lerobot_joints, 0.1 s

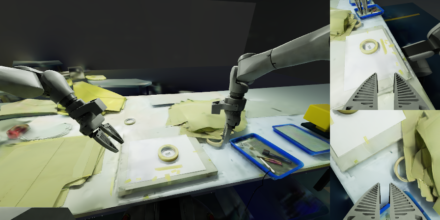R joints 35 -37 -141 -82 54 -40 55, 307 -295 98, 0 0 -100, 95 -30 1, 25. L joints -47 63 157 -90 -56 -13 -65, 201 224 156, -7 -61 -79, -99 12 0, 45. Base. Camera -243 23 553, 89 -1 -46, -1 -100 0
{"right_j1.pos": 35.0, "right_j2.pos": -36.7, "right_j3.pos": -141.1, "right_j4.pos": -82.2, "right_j5.pos": 54.1, "right_j6.pos": -39.7, "right_j7.pos": 55.2, "right_grip.pos": 20, "left_j1.pos": -47.0, "left_j2.pos": 63.0, "left_j3.pos": 156.7, "left_j4.pos": -90.1, "left_j5.pos": -56.0, "left_j6.pos": -12.8, "left_j7.pos": -65.3, "left_grip.pos": 38, "forward.pos": 0.0, "left.pos": 0.0, "turn_left.pos": 0.0}

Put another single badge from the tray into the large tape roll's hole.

{"right_j1.pos": 34.3, "right_j2.pos": -39.0, "right_j3.pos": -140.7, "right_j4.pos": -79.4, "right_j5.pos": 52.8, "right_j6.pos": -40.8, "right_j7.pos": 56.7, "right_grip.pos": 22, "left_j1.pos": -47.0, "left_j2.pos": 63.0, "left_j3.pos": 156.7, "left_j4.pos": -90.1, "left_j5.pos": -56.0, "left_j6.pos": -12.8, "left_j7.pos": -65.3, "left_grip.pos": 38, "forward.pos": 0.0, "left.pos": 0.0, "turn_left.pos": 0.0}
